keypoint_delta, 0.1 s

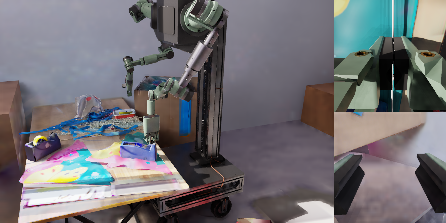R -306 693 2361, -14 70 70, -14 -71 69, 52. L -93 847 1698, 0 100 0, 91 0 40, 1. Base. Camera 869, 0 34 94, 100 0 0

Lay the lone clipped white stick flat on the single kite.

R500500500500503497499497503 L499503500495499498503499501 B500500500
